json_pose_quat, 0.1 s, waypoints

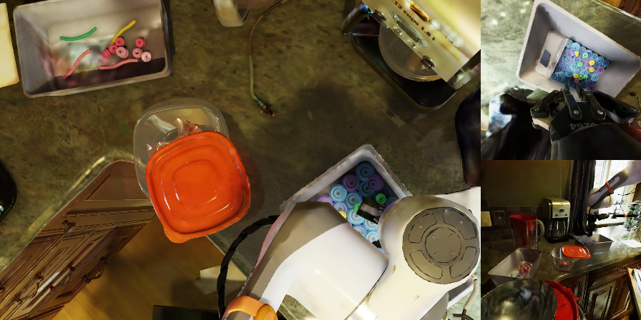R 424 -312 104, -1 0 -100, 41 91 0, 25. Camera 468 -213 999, 5 16 -99, 6 -99 -16
{"arm": {"position": [0.424, -0.312, 0.104], "rotation": [0.004, -0.208, -0.978, 0.001], "gripper": 0.025}}

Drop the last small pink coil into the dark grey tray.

{"arm": {"position": [0.410, -0.319, 0.055], "rotation": [0.000, -0.212, -0.977, 0.000], "gripper": 0.026}}
